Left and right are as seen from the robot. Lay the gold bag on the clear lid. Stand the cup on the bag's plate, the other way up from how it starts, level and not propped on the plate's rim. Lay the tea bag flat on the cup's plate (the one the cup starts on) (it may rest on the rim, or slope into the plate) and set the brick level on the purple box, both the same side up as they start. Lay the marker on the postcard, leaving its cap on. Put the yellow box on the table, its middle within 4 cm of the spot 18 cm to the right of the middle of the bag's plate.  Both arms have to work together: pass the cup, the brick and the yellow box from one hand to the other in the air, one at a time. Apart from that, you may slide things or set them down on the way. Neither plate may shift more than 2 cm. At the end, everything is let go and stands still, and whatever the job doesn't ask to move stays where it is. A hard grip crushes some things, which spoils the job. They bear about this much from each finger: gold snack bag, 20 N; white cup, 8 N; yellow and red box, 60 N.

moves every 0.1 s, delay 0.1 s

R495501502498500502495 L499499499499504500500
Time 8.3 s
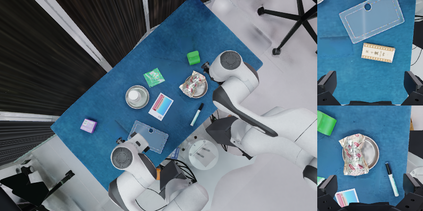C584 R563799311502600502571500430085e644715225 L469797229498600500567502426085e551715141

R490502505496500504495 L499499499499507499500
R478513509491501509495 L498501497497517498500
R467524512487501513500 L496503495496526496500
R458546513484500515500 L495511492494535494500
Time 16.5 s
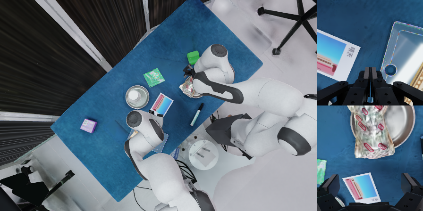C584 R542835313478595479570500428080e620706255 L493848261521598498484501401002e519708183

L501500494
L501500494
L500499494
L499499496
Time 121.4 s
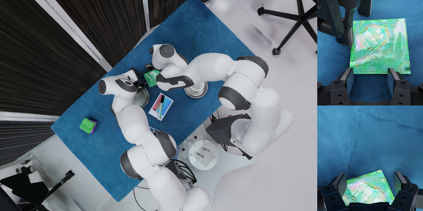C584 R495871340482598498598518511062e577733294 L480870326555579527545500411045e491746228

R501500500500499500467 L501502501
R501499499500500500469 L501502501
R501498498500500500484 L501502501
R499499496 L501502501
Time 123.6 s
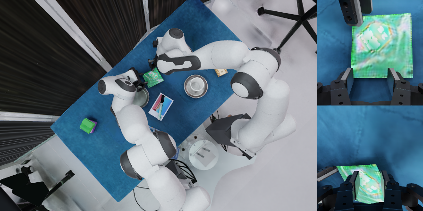C584 R495863338470590468593535511029e590735306 L479870326555579527545500411045e491747228

R483489497483483519500 L502502499
R481488496485482520500 L502502499
R480486495487481521500 L502502499
R480484494491480521500 L502502499
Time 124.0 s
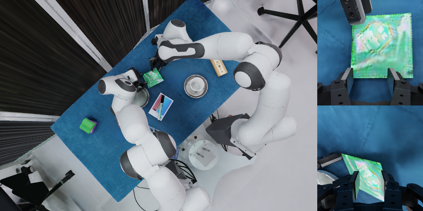C584 R495862337467581451585548523029e594741313 L479870326555579527545500411045e491747228

R481483495493480522500 L502502499
R482482494496481522500 L502502499
R483483494498483521500 L502502499
R486485496498487518500 L502502499
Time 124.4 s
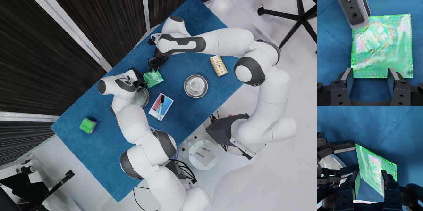C584 R491860336465574443570561537029e596745317 L479870326555579528545500411045e491747228

R488487497497491514500 L502502499
R492491499495496510471 L502502499
R494493502493500507471 L502502499
R496494503492503505472 L499498497
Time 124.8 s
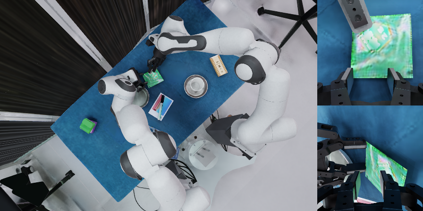C584 R490859335464572440564565540013e597747318 L479870326555579528545500411045e491747228

R497494504492504505487 L496495496
R496492504492504505500 L489485491
R494490503493504504500 L483476487
R493485502493503505500 L473461478
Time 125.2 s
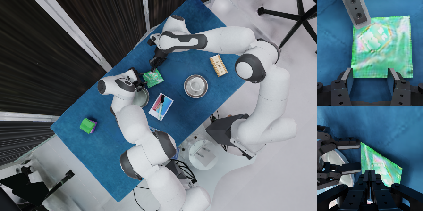C584 R492861336463570439565566537001e597749320 L478870326555579528545500411045e490746228

R493480501494502505499 L467446469
R493468499494502505499 L459434456
R492457497495502505499 L455428445
R485445486495500505499 L451434433
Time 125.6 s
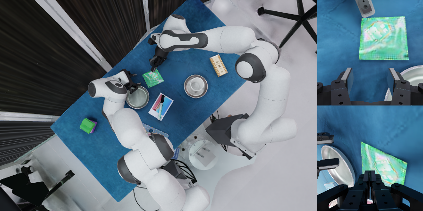C584 R491859336462569439565567536001e598748319 L465859321556578530546501411045e488742223

R478437475496499504499 L450444424497501501500
R465442458496497503499 L454460423497501501500
R455450444497495503499 L459472426497501501500
R450471436497494502499 L471483439497502501500
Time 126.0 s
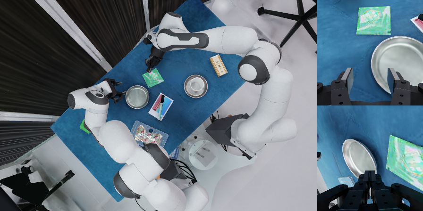C584 R483845329463568437563569537001e596745316 L447848305555578531547502412045e485735214

R448488434497494502499 L481490450497502501500
R455502446497496502499 L494491465497502501500
R460509460497498503499 L502491474496502501500
R471510478496500504499 L507489480496502500500
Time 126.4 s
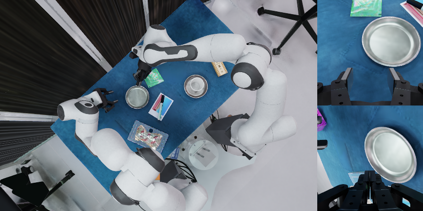C584 R471845309470569434561567543001e588744312 L440848296555578531547502412045e482735211

R479508492496501504499 L508488482496502500500
R485502501496502504499 L508488482497502501500
R488497505496503504499 L507488483497502501500
R489494505497502504499 L507488483497502501500
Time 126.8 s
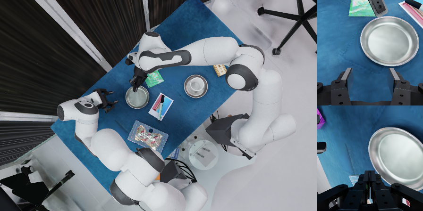C584 R468849306471568433560567542001e584746312 L440848296555578530546502411045e483734210

R490492503497502504499 L506488484497501501500
R490492502497502504499 L505487488
R491492501497502504499 L503489492
R491493500497501504499 L502493496
